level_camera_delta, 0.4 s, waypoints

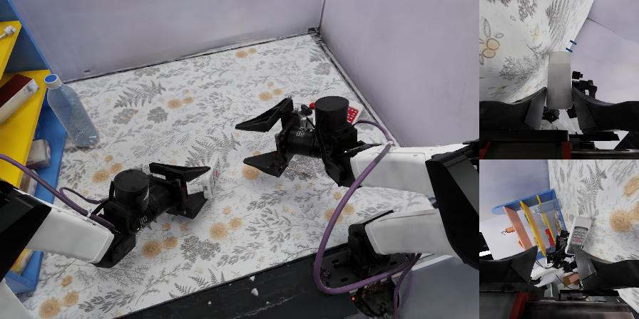R 13 567 441, -84 32 44, 18 93 -32, 83. L -81 631 385, 54 38 75, -7 -87 49, 54. Camera 702, 0 82 57, 100 0 0

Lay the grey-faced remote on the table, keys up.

R499499500500499500500 L504438518523497488485
